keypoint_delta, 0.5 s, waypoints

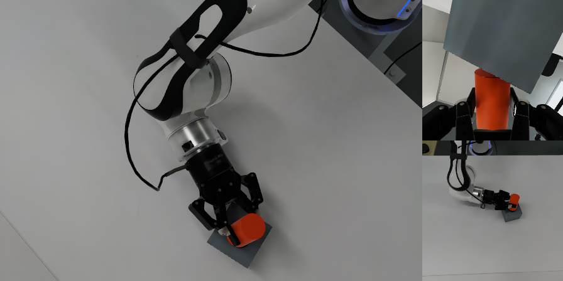R 60 856 27, 48 0 -88, 83 33 46, 46. Camera 984, 0 97 22, 100 0 0

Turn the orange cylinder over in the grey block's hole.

R504512501534512519467484482
